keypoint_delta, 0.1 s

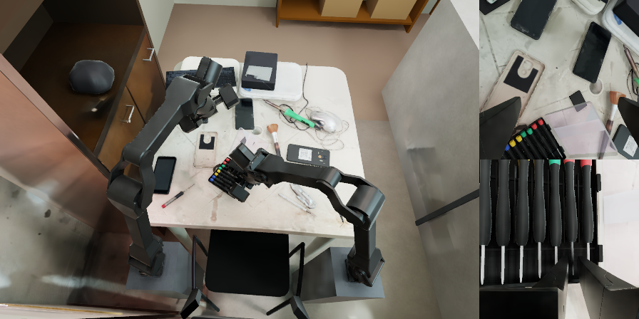R 27 848 418, -20 90 40, 57 -23 79, 9. L -83 657 543, 13 87 48, 86 -33 38, 86. Camera 866, 0 87 50, 100 0 0

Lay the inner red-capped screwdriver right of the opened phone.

R500500500497501497502499504 L500500500504499501496502498
